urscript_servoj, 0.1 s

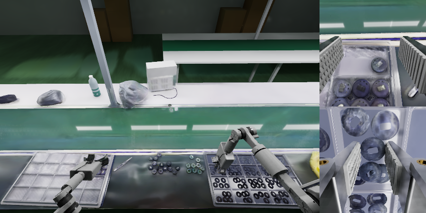R joints -77 91 90 -77 18 85 -76, 464 -324 18, 1 -1 -100, 100 -1 1, 26. L joints 93 109 -76 -80 45 31 -54, 491 339 99, 79 -2 -61, -2 -100 0, 59. Torso joints 334. Base. Camera 59 1 875, 74 1 -68, 1 -100 0
servoj([-1.3482, 1.5807, 1.5707, -1.3489, 0.3058, 1.4878, -1.3351]) # right
rq_move(172) # right
servoj([1.6151, 1.9101, -1.3192, -1.3890, 0.7773, 0.5401, -0.9500]) # left
rq_move(67) # left
set_torso([0.334])
set_base([0.000, 0.000, 0.0000])

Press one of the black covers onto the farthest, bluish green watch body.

rq_move(173) # right
rq_move(60) # left
